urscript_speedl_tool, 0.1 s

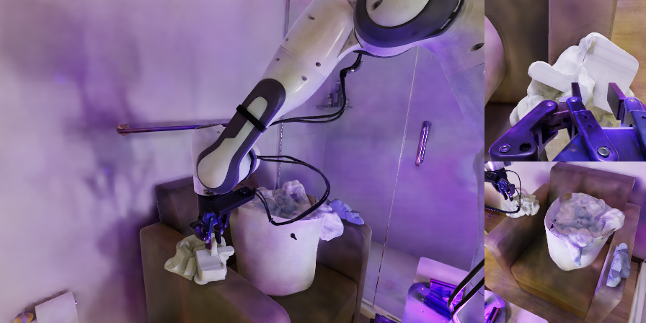R -83 392 625, 3 100 7, -67 7 -74, 34. Camera 439, 0 23 97, 100 -1 0

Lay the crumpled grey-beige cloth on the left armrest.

speedl(in_tool([0.027, -0.013, -0.189, 0.02, 0.03, -0.01]), a=5)
rq_move(92)
